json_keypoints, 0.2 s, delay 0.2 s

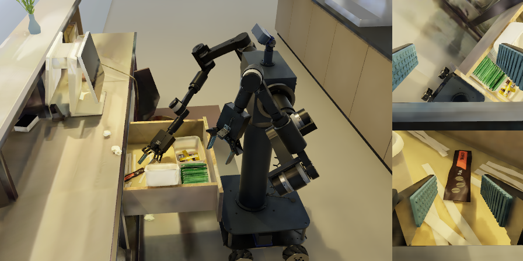R 609 48 -154, 66 55 -50, 66 -75 4, 51. L 302 497 232, 30 -1 -95, 63 -75 20, 84. Camera 491 1561 1082, -8 -82 -56, -99 10 0
{"right": {"points": [529.9, -19.0, -93.6, 585.9, 74.3, -155.6, 632.8, 20.9, -152.5]}, "left": {"points": [265.8, 498.0, 345.9, 335.1, 458.1, 242.3, 269.6, 536.6, 220.9]}}

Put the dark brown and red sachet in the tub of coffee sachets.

{"right": {"points": [531.9, -14.3, -108.0, 587.1, 79.6, -170.2, 635.5, 24.7, -167.1]}}
